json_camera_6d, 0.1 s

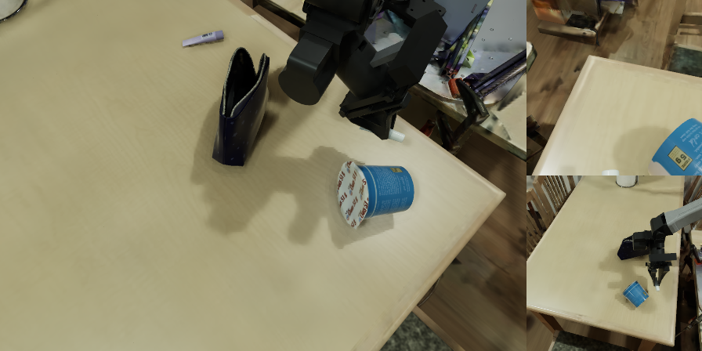R 188 -73 550, 71 61 37, -51 79 -32, 15. Camera 542, -2 -44 -90
{"arm": {"position": [0.188, -0.073, 0.550], "rotation": [0.490, -0.039, -0.871, -0.513, 0.795, -0.324], "gripper": 0.015}}

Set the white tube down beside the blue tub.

{"arm": {"position": [0.197, -0.079, 0.571], "rotation": [0.525, -0.109, -0.844, -0.443, 0.812, -0.381], "gripper": 0.008}}
